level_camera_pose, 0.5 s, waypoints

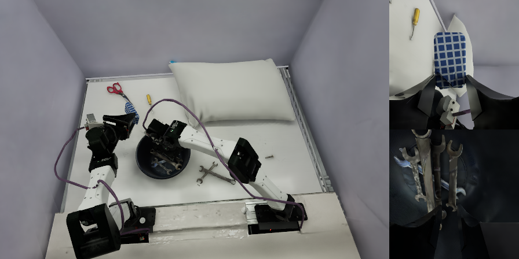R -98 908 355, -22 96 14, 54 0 84, 27. L -268 775 462, 14 23 96, 25 -95 19, 51. Camera 969, -1 88 47, 100 1 0
R476727339478596514554500584027 L433694365514523596525405519051

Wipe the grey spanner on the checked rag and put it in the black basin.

R485704335477596514554501584035 L433694365514523596525405519012
